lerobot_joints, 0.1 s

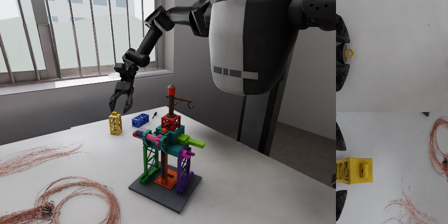R joints 120 -81 -74 -99 -61 -13 25, 349 -447 104, 54 45 -71, 63 -77 0, 60. L joints -20 84 -63 -84 25 -18 -39, 315 409 19, 16 -51 -84, -98 -18 -8, 31. Camera 712 435 479, -57 -73 -38, -79 61 1
{"right_j1.pos": 120.3, "right_j2.pos": -81.4, "right_j3.pos": -74.0, "right_j4.pos": -98.7, "right_j5.pos": -61.0, "right_j6.pos": -12.6, "right_j7.pos": 25.1, "right_grip.pos": 65, "left_j1.pos": -19.7, "left_j2.pos": 83.6, "left_j3.pos": -62.6, "left_j4.pos": -83.8, "left_j5.pos": 25.1, "left_j6.pos": -17.7, "left_j7.pos": -39.1, "left_grip.pos": 34}

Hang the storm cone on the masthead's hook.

{"right_j1.pos": 120.3, "right_j2.pos": -81.4, "right_j3.pos": -74.0, "right_j4.pos": -98.7, "right_j5.pos": -61.0, "right_j6.pos": -12.6, "right_j7.pos": 25.1, "right_grip.pos": 66, "left_j1.pos": -19.7, "left_j2.pos": 83.4, "left_j3.pos": -62.6, "left_j4.pos": -83.4, "left_j5.pos": 25.1, "left_j6.pos": -18.0, "left_j7.pos": -39.2, "left_grip.pos": 19}
